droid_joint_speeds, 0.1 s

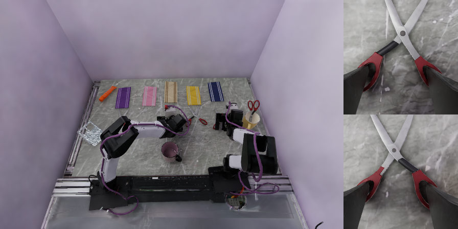R joints -14 71 17 13 -4 -4, 279 -362 19, 74 -11 -66, -14 -99 0, 87. L joints -59 117 70 -13 -40 -47, 305 -29 19, 75 -1 -66, -1 -100 0, 88. Camera -203 -2 923, 55 -4 -84, -11 -99 -2

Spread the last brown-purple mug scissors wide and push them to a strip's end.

[0.04, 0.18, 0.12, 0.05, 0.01, 0.01, 0.00, 0.06, 0.07, 0.10, 0.02, 0.03, 0.09, 0.00]
